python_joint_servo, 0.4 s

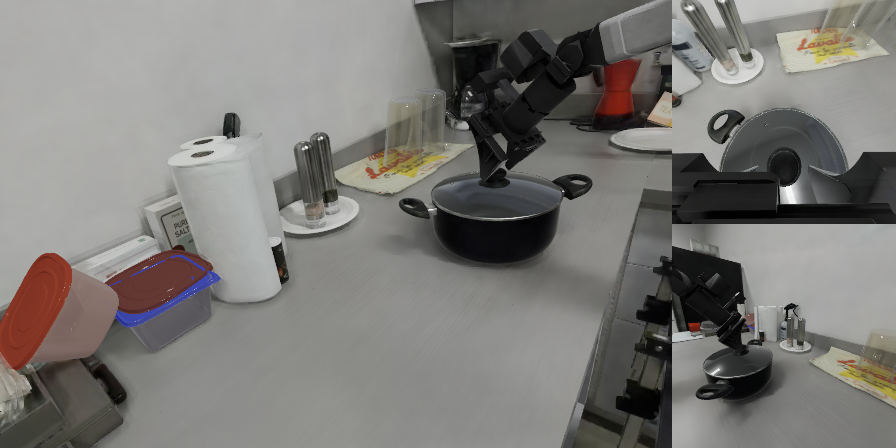R joints -17 113 94 -27 -1 0, 490 -144 158, 66 -18 -73, -28 -96 -1, 74. Camera 238 593 442, 62 -65 -44, -76 -64 -14
arm.servo_j([-0.289, 1.980, 1.635, -0.470, -0.009, 0.002])
arm.gripper.move(0.074)

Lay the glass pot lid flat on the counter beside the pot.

arm.servo_j([-0.289, 2.019, 1.658, -0.444, -0.009, -0.003])
